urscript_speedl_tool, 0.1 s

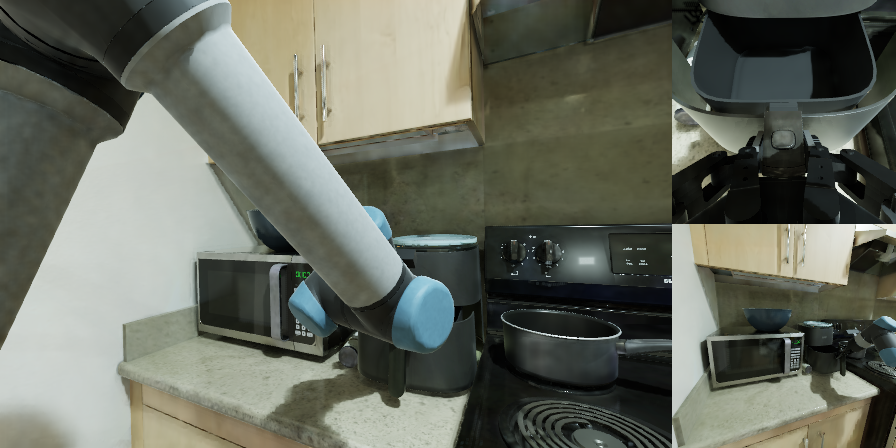R 124 218 660, 29 75 60, 90 0 -44, 31. Camera 308, 0 0 100, 100 3 0

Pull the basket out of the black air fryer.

speedl(in_tool([-0.041, 0.000, -0.037, 0.00, 0.00, 0.00]), a=5)
rq_move(255)
